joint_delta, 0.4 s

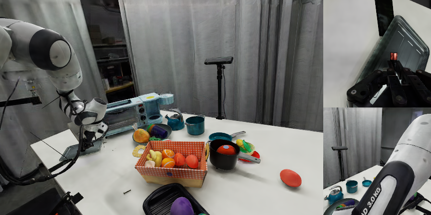R joints 7 44 34 -116 26 151 5, 387 455 26, -35 47 -81, 3 87 50, 14. Camera 174 -476 471, 67 67 -31, 66 -73 -15

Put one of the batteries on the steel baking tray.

R498489500493500495500486
